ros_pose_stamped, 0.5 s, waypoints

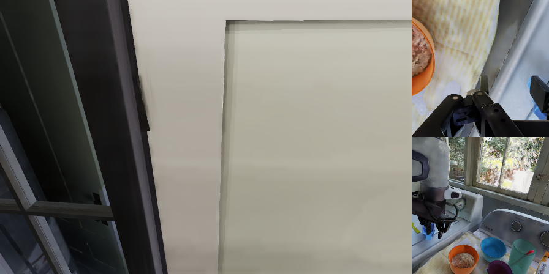R 395 -40 110, -3 9 -100, -47 88 9, 50. Camera -187 -1413 1011, -18 86 -48, 98 21 0
pose: {position: {x: 0.3954, y: -0.0403, z: 0.1100}, orientation: {x: 0.241, y: -0.969, z: -0.046, w: 0.003}}
gripper: {position: 0.0499}

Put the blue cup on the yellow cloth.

pose: {position: {x: 0.3937, y: 0.0441, z: 0.1016}, orientation: {x: 0.536, y: -0.845, z: -0.003, w: 0.000}}
gripper: {position: 0.0495}
